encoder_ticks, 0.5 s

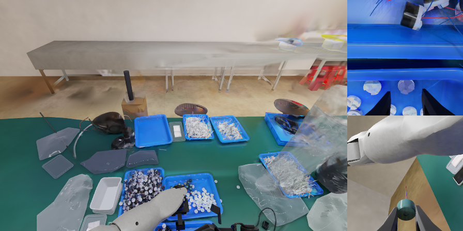R joints -15 -53 67 102 -84 -13 44, 317 -18 304, 0 100 1, 49 1 -87, 18. L joints 30 18 -68 -62 -71 -35 57, 491 21 37, -1 -1 -100, -8 100 -1, 32. Torso joints -50. Base. Camera 155 60 991, 78 -1 -62, 0 -100 1
1875,1443,2809,3203,1096,1899,2553,18,2391,2247,1271,1340,1239,1646,2700,32,-50,0,0,2048

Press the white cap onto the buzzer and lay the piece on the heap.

1875,1443,2809,3203,1096,1899,2553,13,2396,2236,1264,1372,1226,1646,2674,33,-50,0,0,2048
